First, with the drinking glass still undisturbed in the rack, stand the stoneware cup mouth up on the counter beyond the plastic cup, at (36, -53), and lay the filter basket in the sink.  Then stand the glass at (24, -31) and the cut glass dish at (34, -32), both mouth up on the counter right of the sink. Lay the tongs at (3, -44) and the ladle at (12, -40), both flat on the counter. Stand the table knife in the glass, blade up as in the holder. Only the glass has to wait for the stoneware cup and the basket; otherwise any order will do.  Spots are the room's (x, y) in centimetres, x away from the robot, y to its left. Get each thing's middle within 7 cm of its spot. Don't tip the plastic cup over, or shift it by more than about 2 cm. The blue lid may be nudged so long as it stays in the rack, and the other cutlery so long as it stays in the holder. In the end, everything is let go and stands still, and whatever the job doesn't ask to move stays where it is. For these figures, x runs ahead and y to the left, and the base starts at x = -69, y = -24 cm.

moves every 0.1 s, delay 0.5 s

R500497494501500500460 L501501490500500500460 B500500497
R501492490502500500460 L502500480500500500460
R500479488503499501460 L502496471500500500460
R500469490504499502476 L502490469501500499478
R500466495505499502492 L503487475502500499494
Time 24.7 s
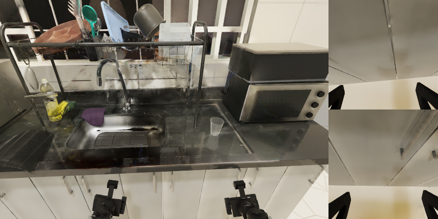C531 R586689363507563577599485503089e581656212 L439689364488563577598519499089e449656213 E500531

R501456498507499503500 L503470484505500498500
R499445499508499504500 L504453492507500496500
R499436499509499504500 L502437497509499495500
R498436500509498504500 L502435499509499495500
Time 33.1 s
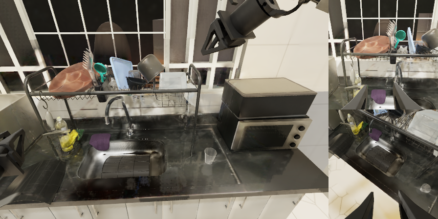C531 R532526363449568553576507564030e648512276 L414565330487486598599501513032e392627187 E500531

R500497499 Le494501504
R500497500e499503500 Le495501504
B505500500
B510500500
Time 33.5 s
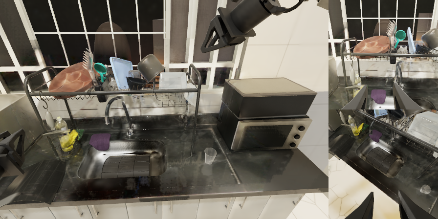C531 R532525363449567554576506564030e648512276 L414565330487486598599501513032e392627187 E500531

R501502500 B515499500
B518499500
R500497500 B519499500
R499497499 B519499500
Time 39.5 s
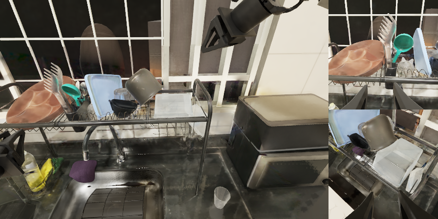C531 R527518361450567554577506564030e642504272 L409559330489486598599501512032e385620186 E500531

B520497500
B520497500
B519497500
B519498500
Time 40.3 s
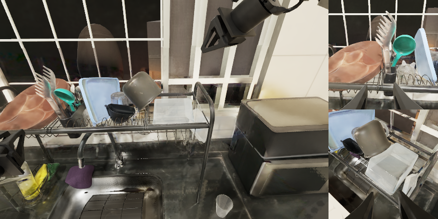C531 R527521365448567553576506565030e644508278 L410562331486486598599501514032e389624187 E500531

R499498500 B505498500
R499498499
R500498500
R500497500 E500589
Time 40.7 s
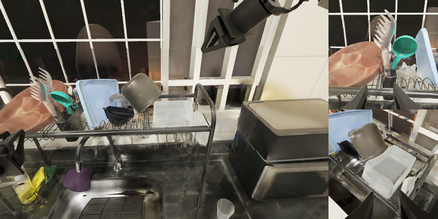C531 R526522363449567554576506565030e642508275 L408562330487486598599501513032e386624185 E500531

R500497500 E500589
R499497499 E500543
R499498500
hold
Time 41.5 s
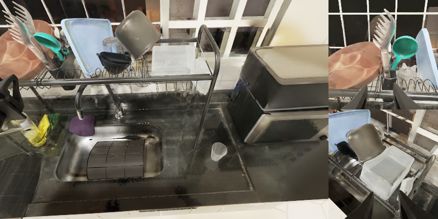C548 R530521364449567554576506564030e646506276 L412561331487486598599501513032e390623187 E500549

R494501515499494503500
R493505528498492505500e493529527
R491513535497490505500e489536534
R489516536496489507500e487535534
R489518544496488507500e482530534
R488519546496487508500e478525533
R489518542496489507500
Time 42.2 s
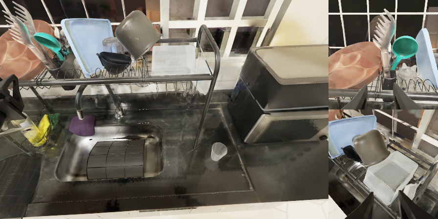C548 R528518367444565551572508569030e645508278 L412561331487486598599501513032e390623187 E500549

R489515537496490506500
R488510535497489506500
R488507536498490506500
R486510535499490506500
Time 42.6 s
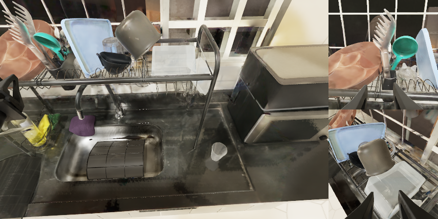C548 R524520379431560540559516579030e640517288 L412561331487486598599501513032e390623187 E500549

R484513534499490505500
R485517531498492504500
R482524523499493502500e467522522
R480527516501493501500e472526520
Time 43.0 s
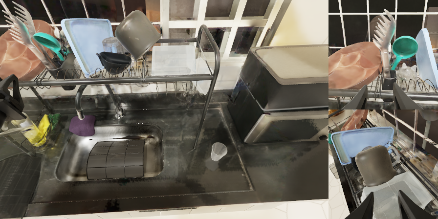C548 R520526391421555526545525586030e632523297 L412561331487486598599501513032e390623187 E500549

R479532514500494502500
R481539514500495500500
R480536509501495499500
R479532508502495499500
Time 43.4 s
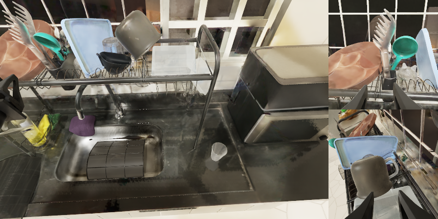C548 R514529405413548513529528591030e617526307 L412561331487486598599501513032e390623187 E500549

R486521505501497500500e483520508
R487520505500497500500e483522508
R488525505499497500500
R490528509501498499500
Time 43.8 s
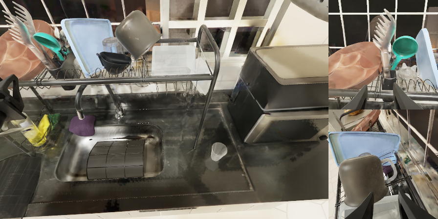C548 R506541410412547505520527594030e606534313 L412561331487486598599501513032e390623187 E500549

R488522505
R489514503500498500500
R494510502
R497508503501499499500e491509502
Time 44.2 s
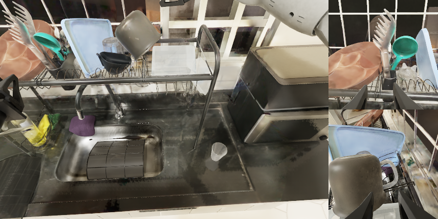C548 R500549411411546501514525596030e599540316 L412561331487486598599501513032e390623187 E500549

R497507502e492509502
R497510503
R497511503499499500500
R496509502
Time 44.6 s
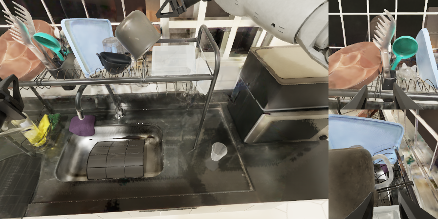C548 R496557413412547499511524597030e594544318 L412561331487486598599501513032e390623187 E500549

R495507502
R497505501
R500503501
R501502501
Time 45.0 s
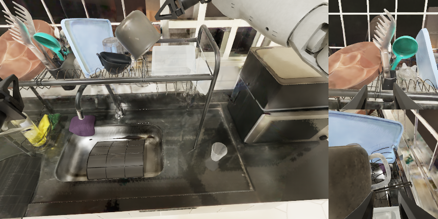C548 R495559414412548498510522597030e591547319 L412561331487486598599501513032e390623187 E500549

R502502501
R502502501
R501502501
hold
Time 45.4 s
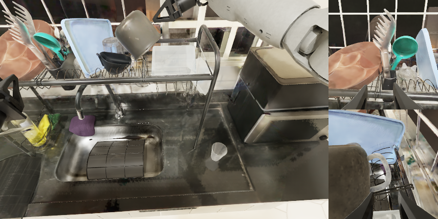C548 R493561414412547497509523597030e589548319 L412561331487486598599501513032e390623187 E500549

hold
hold
R501498501
R501498501
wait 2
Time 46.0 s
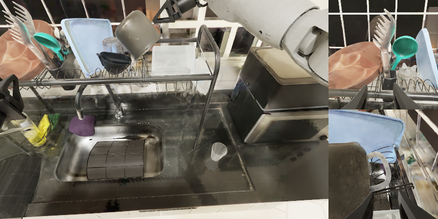C548 R493562414412547497509523597030e589548319 L412561331487486598599501513032e390623187 E500549

hold
R495501500 L500500507501501500500
R490504500 L500502514501502500500
R481509499 L499505526500504499500
R474513498 L498503533501505499500
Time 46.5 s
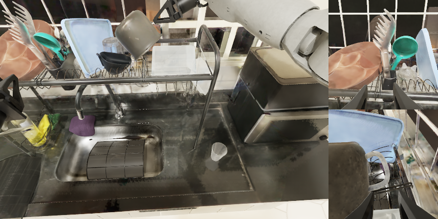C548 R493562415412547497509523597030e588548319 L412561331487486598599501513032e390623188 E500549

R477511498 L497501529501504500500
R477511498 L497500529501503500500
R478510501 L499502533502504499500e495499529
R480509501 L499501531501505499500e497500528
R483508499 L495495529
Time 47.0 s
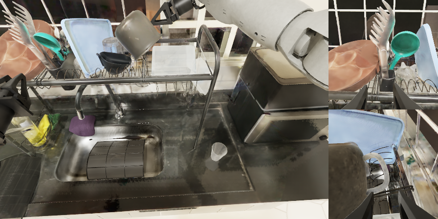C548 R490564415412547497509523597030e586549319 L412565338491486599600499509032e388622191 E500549

R487505498 L497494527502501500500
R491503500 L500494525502502500500
R496501501 L498492513
L498492510
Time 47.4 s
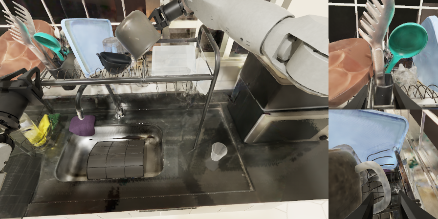C548 R481569415412547497509523597030e579552320 L412568350498486599600498502032e385621201 E500549

L500495511
L501494513
L499492510
L499493509
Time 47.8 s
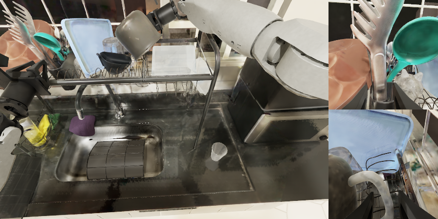C548 R477571414412547496509523597030e575553320 L411569360499485599600497500032e384621210 E500549

L499495506
L499496506
R500498500 L500495507
L500496508
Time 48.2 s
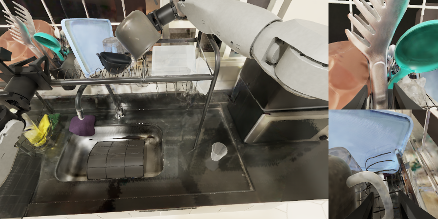C548 R476572414412547497509523597030e575553320 L411568364500485599600497500032e383620214 E500549

R500498500 L499495505
L499495502
L500497500
R500498500 L500497500
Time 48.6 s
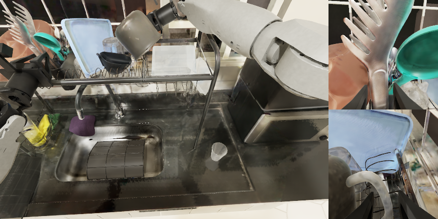C548 R476572414412548497509523597030e575553320 L411567367500484599600498500032e383620217 E500549

L500497500
L500497500
L500497500
L500498500
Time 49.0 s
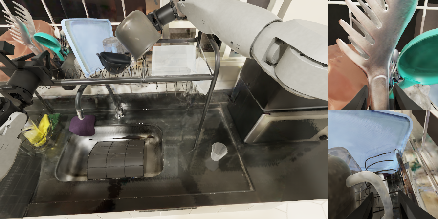C548 R476572414412548497509523597030e575553320 L411567368500484599600498500032e383619219 E500549

L500498500
L500498500
L500498500
L500498500
L500498500
R500498500501499500470 L500498500500500500468
R500498500501499500470 L500498500500500500468
R500498501500500500485 L499498500500500500480
R501499501500500499489 L500498500500500500480
R501499500500500499489 L500499500499500500480
R501499500500500500489
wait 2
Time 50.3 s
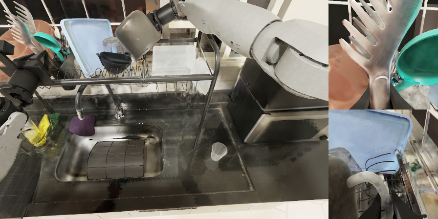C548 R476571414412547496508523597012e575553320 L411566368500484599600497499021e382619219 E500549

hold
hold
R500495500 L498497500500500497490
R500491500 L497495500500500493490
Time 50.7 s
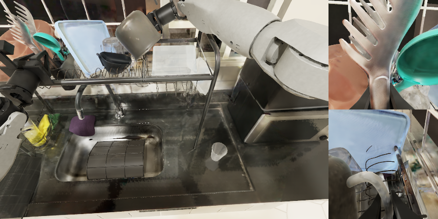C548 R476571414412547496508523597012e575553320 L411566368500484599600497499021e383619219 E500549

R500483500 L493490499501500489490
R501477501 L491486499502500486490
R502468501 L490481498501499488490
R503459501 L491477498501499492490
R506449499 L492470497501500497490
R510444500 L492463497
R513443498502499502490 L495461494501500502490e495491512
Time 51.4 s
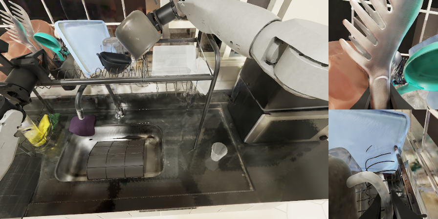C548 R477571415412548497509523597012e575552320 L409565368499485599599487499021e384621220 E500549

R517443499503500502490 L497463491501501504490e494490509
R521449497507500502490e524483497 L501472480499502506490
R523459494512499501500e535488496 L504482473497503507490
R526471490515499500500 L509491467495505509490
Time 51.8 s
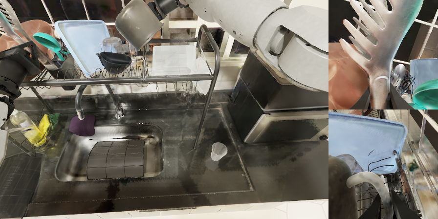C548 R479562415414550497510523597012e575547320 L405558368497486599597476500020e386623223 E500549

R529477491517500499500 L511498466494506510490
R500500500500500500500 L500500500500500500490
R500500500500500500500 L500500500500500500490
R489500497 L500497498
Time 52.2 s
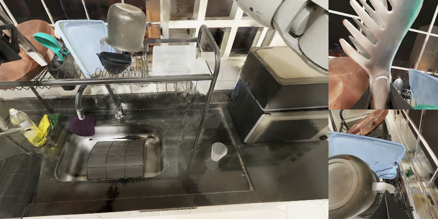C548 R484544414413549499508518598000e578539320 L403547364497487599598480500020e384620226 E500549

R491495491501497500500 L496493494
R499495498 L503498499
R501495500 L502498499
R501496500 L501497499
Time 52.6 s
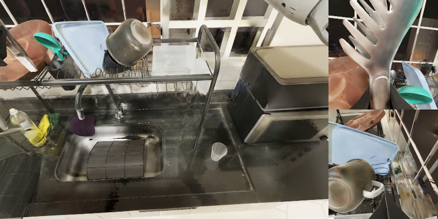C548 R494537413414550507509501600000e593537317 L406543354504491600599490496020e380616218 E500549

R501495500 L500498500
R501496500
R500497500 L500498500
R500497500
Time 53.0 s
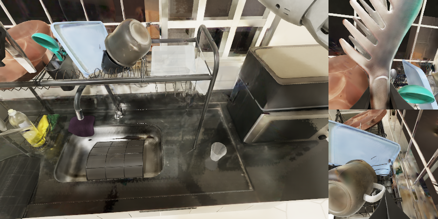C548 R490539412414551507508500600000e591537318 L405544354504493600599490496020e380616218 E500549

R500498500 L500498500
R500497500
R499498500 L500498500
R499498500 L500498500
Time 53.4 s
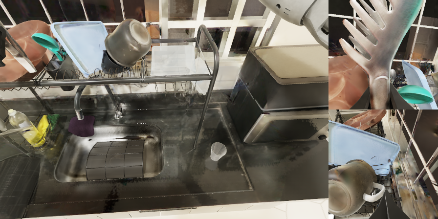C548 R490538412414551507508500600000e591537318 L405544354504492600599490495020e380616217 E500549

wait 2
R500500499503498499536 L502502491500501503490
R500501499506497499536 L505505482501501507490
R501503499508495497527 L507513476500502510490
R501501499505497497508 L506514484499502506490
R500500499506496497500 L504517483499501506490
R499498499505497498500 L502509487500501505490
R499500499506497498500 L505512482500502506490
R500502499509495497500 L505522484499502509490
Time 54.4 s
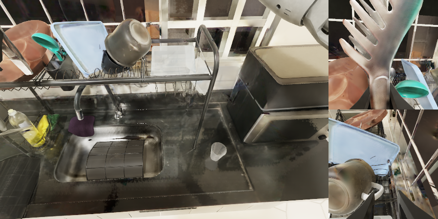C548 R491539412414551507505495600031e592537318 L406544349506491599600498494020e380616213 E500549

R501503499511494496500 L503533485499502511490
R500502498511494495500 L503541489497502510490
R500499498506496497500 L501527493497501505490e508501479
R500499498506496498500 L500524494498501505490e507501482
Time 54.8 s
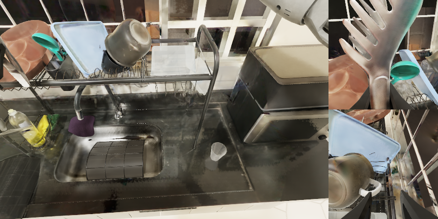C548 R491540412415553507500487599035e592537318 L408549343509492599599507491020e382617202 E500549

R500501499509495497500 L501526493500502508490
R501503499510494496500 L501538492498502510490
R500500499507496497500 L499530495497500506490
R500500499507496497500 L500528495498501506490
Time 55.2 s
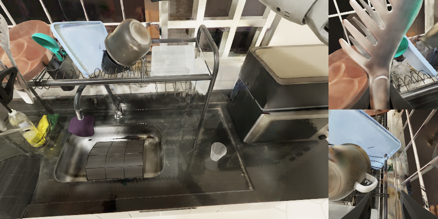C548 R491542412417556508491474596035e592536317 L410562338513495599597521488020e384617190 E500549

R500501498509495496500 L500530494499502508490
R501502498510494496500 L499539493498501510490
R501500499507496498500e502502500 L498531495497500506490e510502486
R501500500508496497500e502503500 L501528495497501506490e512505489
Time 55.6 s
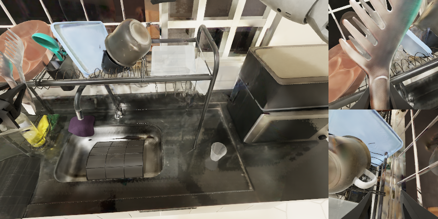C548 R491543411419558508483464592035e593535317 L412572335517497598594532485020e386616182 E500549

R500502499509494497500 L501528495499501508490
R500505498510493496500 L503534494498502509490
R500504499506496498500 L501527495497501505490e509503491
R500502499507496497500 L510520499496502505490e507506499
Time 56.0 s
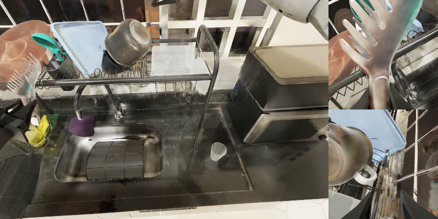C548 R492545410421561509475455586035e593534317 L413584332520500598588543482020e387614175 E500549

R501502499510495497500 L518516502496503505490
R501503498511494496500 L526520502494504506490
R501503498510494496500 L530517502493505506490
R501501499510494496500 L532514503493505506490e493499515
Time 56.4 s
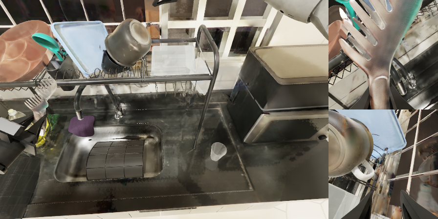C548 R492545410423563511467445577035e594535317 L415596330522505597583552478020e390615171 E500549

R500500498510494496500e504503500 L532512504493505506490e493501518
R500499498507496498500e503504500 L522503505496503504490
R499501498507496499500 L521505504496503504490
R501506499509495497500 L526510505495504505490
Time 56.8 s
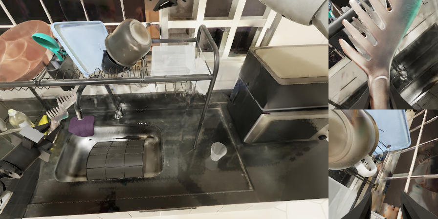C548 R492548410425565513459438567035e596535317 L422606330526514595578556470020e390615172 E500549

R501506498510494496500 L534514504493505505490
R500501498506495497500 L522505504496503504490
R499503499506495497500 L521502506497503505490
R497505500509494497500 L525508506495504505490
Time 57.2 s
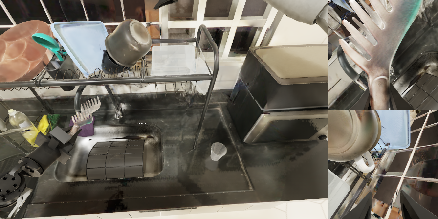C548 R492547410426566517452431554035e597535316 L434612331530525592572557460020e387615178 E500549

R497507499509493497500e502507501 L533512504492505505490
R497504497506495498500e501508501 L520503506496503504490
R496505498506495499500 L519501508497503505490
R495514498507493497500 L525507507495504506490
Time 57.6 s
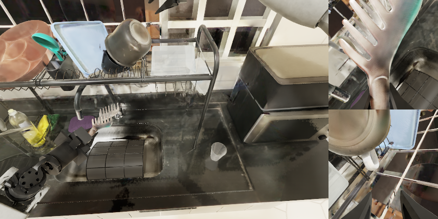C548 R493550409428567519445428543035e598535316 L445619332534535588566558452020e382613186 E500549

R494516497507492497500 L531513506493505506490e503508537
R494510498505494498500 L521504508497503505490e504508529
R495505498503496499500 L523505510496502505490e506509532
R496503499504497499500 L527509509494503505490
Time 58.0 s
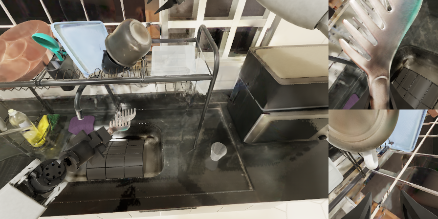C548 R492550410429567521440426529035e598536316 L456624333537544582559556443020e379613197 E500549

R495505498504497499500 L532512509493504505490
R496505498502497499500e499507501 L524506509496503504490e510509533
R498503498e498507501 L527507509496503505490e512510534
R498502499 L529509508496504505490
